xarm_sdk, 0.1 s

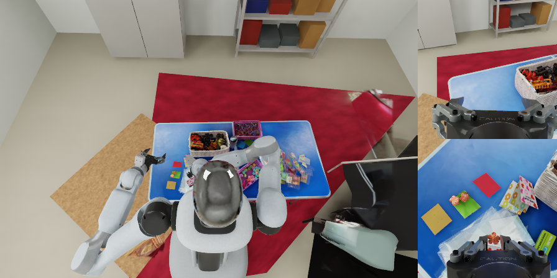R 335 127 76, 21 23 -95, 68 -74 -2, 22. L 417 316 242, 77 -24 -59, -30 -95 -1, 101. Camera -117 35 1432, 46 -2 -89, 0 -100 2
right.set_servo_cartesian([335.2, 126.6, 75.8, -178.6, -18.0, 42.1])
right.set_gripper_position(189)
left.set_servo_cartesian([416.8, 316.5, 242.3, -179.4, -53.9, -18.0])
left.set_gripper_position(850)

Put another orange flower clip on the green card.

right.set_servo_cartesian([335.6, 161.5, 71.3, -178.4, -18.5, 45.2])
right.set_gripper_position(66)
